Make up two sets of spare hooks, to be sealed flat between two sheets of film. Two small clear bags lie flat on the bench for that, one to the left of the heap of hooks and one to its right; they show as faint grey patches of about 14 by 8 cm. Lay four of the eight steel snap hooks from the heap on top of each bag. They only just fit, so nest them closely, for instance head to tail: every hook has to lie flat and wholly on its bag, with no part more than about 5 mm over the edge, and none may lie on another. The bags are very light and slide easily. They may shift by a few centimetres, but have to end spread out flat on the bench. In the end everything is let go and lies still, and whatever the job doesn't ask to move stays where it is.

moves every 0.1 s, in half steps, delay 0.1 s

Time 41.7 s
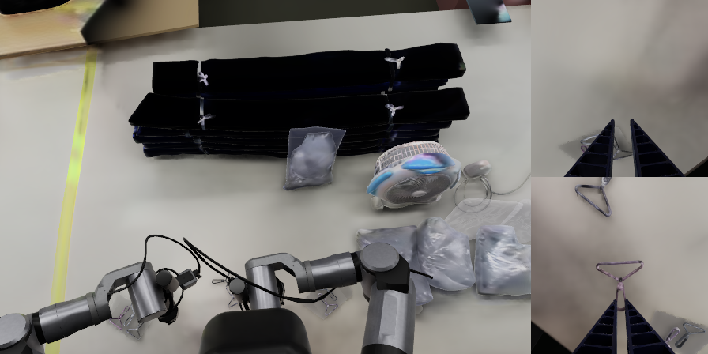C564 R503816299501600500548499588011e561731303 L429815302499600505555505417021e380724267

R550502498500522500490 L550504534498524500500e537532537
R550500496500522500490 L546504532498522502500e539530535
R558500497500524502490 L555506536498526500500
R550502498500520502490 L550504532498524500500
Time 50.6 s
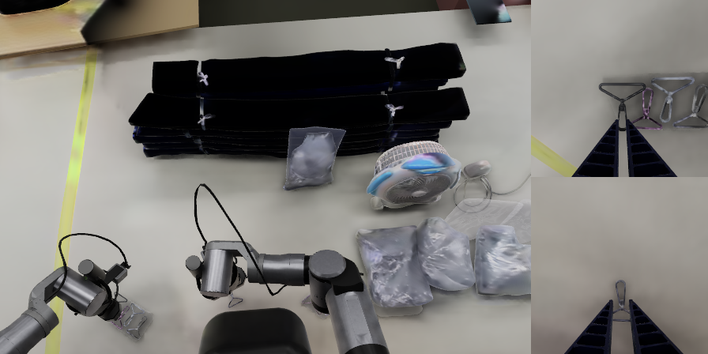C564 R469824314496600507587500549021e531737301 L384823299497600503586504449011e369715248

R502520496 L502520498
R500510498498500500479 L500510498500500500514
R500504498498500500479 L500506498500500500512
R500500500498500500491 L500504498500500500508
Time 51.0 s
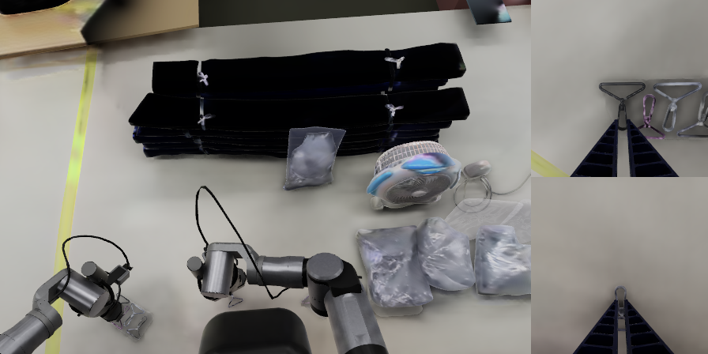C564 R469827313496600507587500549010e530739300 L384826299497600503586504449021e370718248

R500500500500500500491
R500500500500500500491
R500502498
R500492498 L500492498
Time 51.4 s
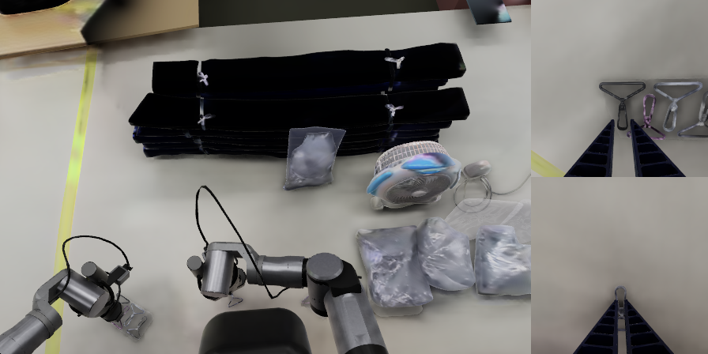C564 R469827314496600507587500549010e530738300 L384827298497600503586504449021e370718248

R500480498 L500480500
R504464502e509474517 L500466498
R506456502e513470519 L504456496
R512462505 L504446496500502500529
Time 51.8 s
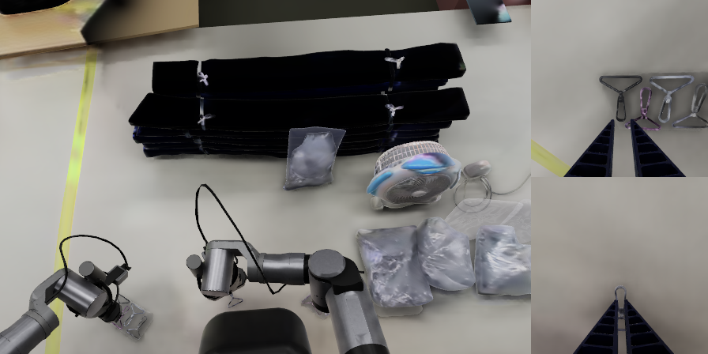C564 R470821313496600506587500548010e532735302 L384821297497600503586504449021e369713247

R514472501 L506446496500502500529
R514480501 L504452496502502500517
R510484501 L504462496
R508488501 L502472498
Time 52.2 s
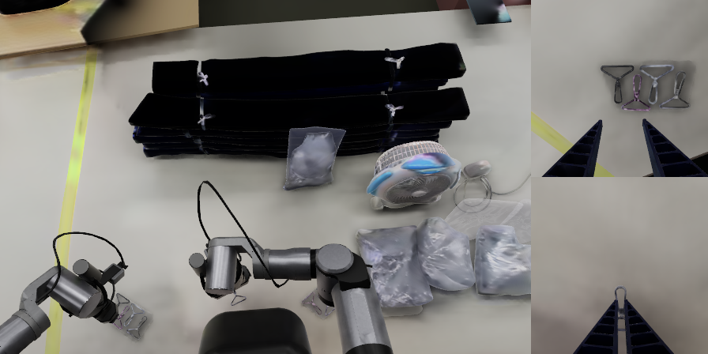C564 R472818313496600506587500549010e535733304 L385812296497600503586504449050e368707245

R504492502 L502478496
R500496500 L502478498
L502482500
L502484500
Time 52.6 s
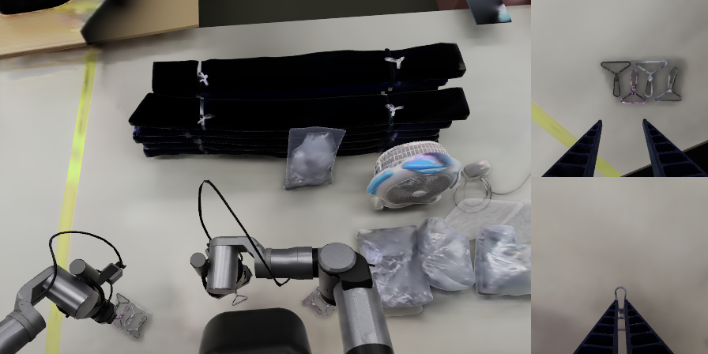C564 R473817313496600506587501549010e536732304 L386808295498600503586504449050e368703244

L500484498
Re498488506 L500484500
Re498488506 L502486500
R502500504 L502488500
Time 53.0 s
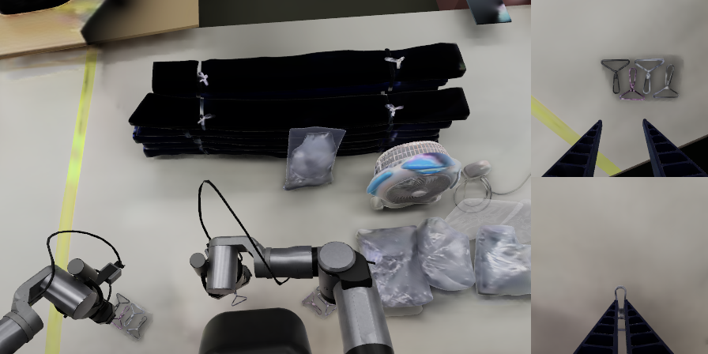C564 R473816313496600506587501549010e535732304 L386805295498600503586504449050e368701243

L500492502
L500496502
hold
hold
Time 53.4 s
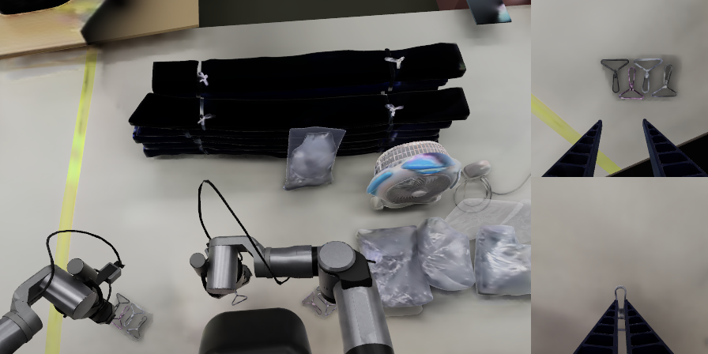C564 R473816313496600506587500549010e536731305 L386805295498600503586504449050e368700243

hold
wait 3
R526500500500498500491
R552498500
R569500495498494500491
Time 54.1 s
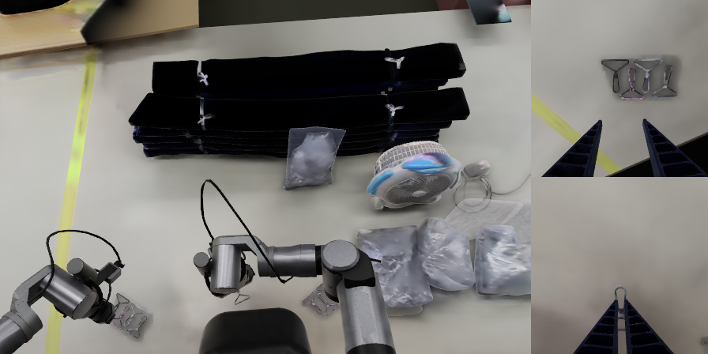C564 R476816314496600507587500549010e539731305 L386804295497600504586504449050e368700243

R569500491498492500491
R567500493498492500491
R565500493498492502491
R569500493500494502491
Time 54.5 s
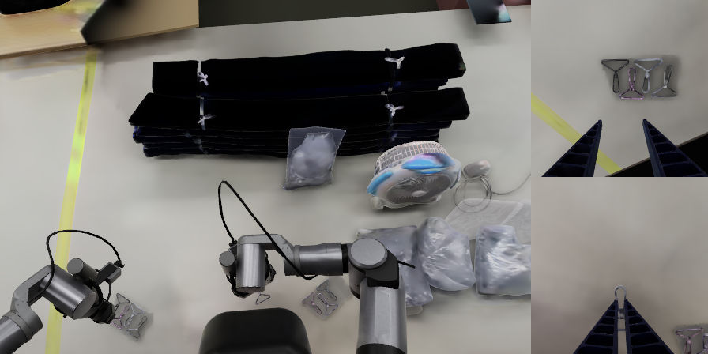C564 R491816314496600506585501553010e553729306 L386804295497600504586504449050e368700243

R567500493500494500491
R565500493498492500491e566502481
R567498493498492502491e568502477
R567498493
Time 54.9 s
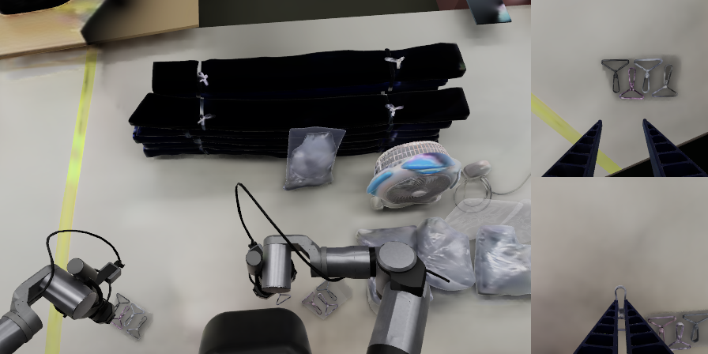C564 R508815313495600505582501557010e569727302 L386804295497600504586504449050e368700243

R565498495500494502491
R567498495498492502491
R565498495498494500491
R564498497500494500491
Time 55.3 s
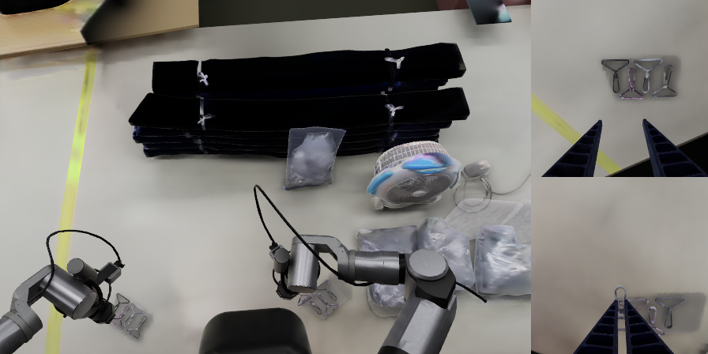C564 R520815313494600504580502560010e581724298 L386804295497600504586504449050e368700243

R567500495500494502491
R567500495498494502491
R563498495498494500491
R556498496500496500491
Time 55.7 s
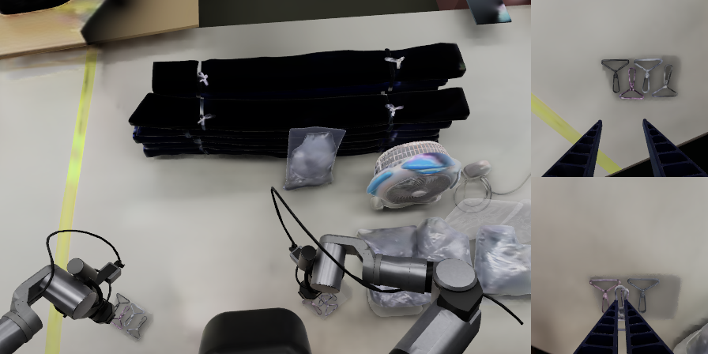C564 R534815312494600503577503564010e591720291 L386804295497600504586504449050e368700243

R548498496500496502491e535490467
R539500495e526494472
R522500496498498500491
R516500497
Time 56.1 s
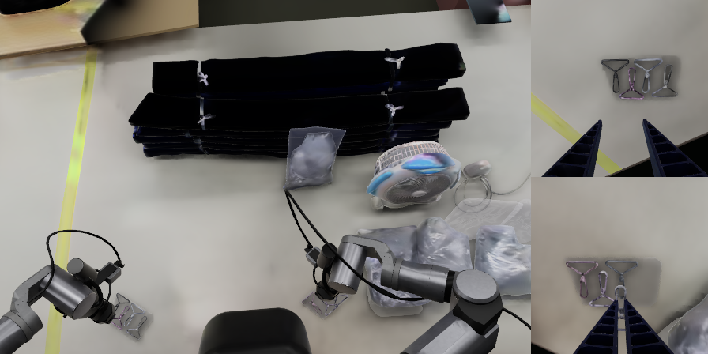C564 R544815312493600503576503565010e598716285 L386804295497600504586504449050e368700243

R520500500
R520500500500498500491
R516500499
R512500499
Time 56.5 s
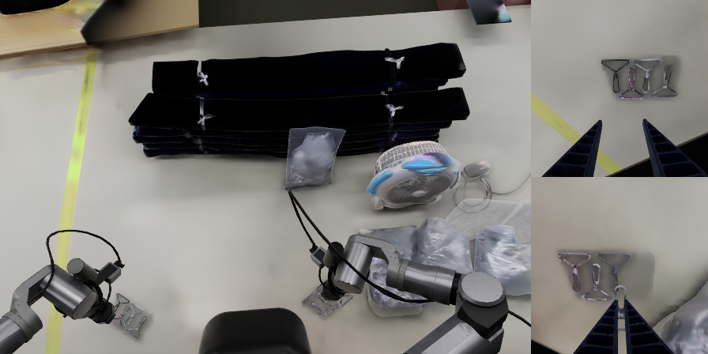C564 R548814312493600503574503567010e600715284 L386804295497600504586504449050e368700243

R512500499
R512500499
R512500499500498500491
R506500500
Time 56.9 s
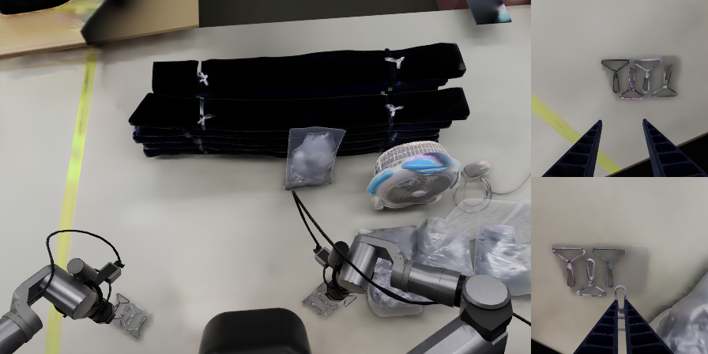C564 R550814312494600503574503567010e601714282 L386804295497600504586504449050e368700243

hold
hold
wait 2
R493524515
R487548533500502502491
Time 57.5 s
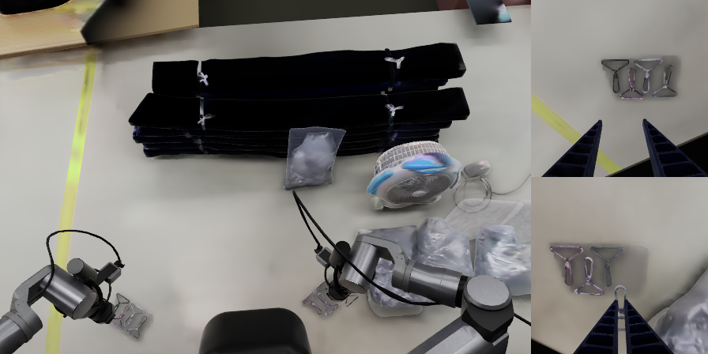C564 R550815313493600503574503567010e601714283 L386804295497600504586504449050e368700243

R490540527
R499532510
R500532502
R502528496
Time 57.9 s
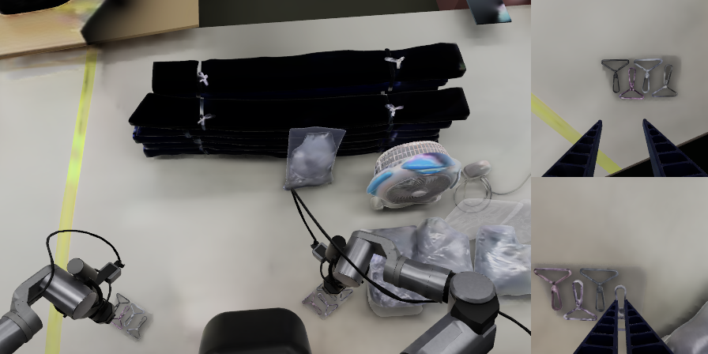C564 R549823317492600503575504567010e597720285 L386804295497600504586504449050e368700243

R502518498
R500510498500500500514
R500504498500500500512
R500502498500500500509
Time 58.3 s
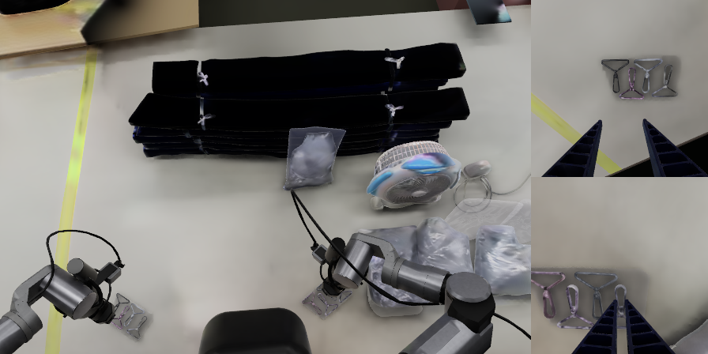C564 R549826317492600503575504567016e597721285 L386804295497600504586504449050e368700243

hold
hold
hold
R500490498
R500480498
